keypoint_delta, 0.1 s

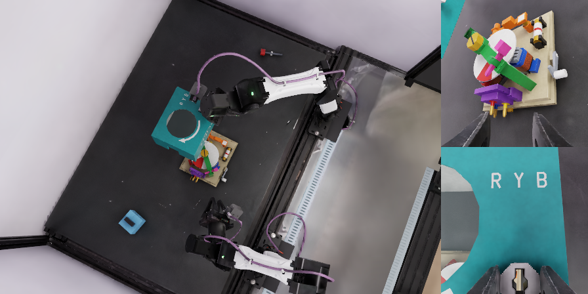R -49 1109 383, -55 80 24, 42 2 91, 25. L -10 1237 85, -3 43 90, 73 62 -28, 27. Camera 1369, 0 98 22, 100 0 0

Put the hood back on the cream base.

R525505472517504528496502483 L500500500497497501503503499
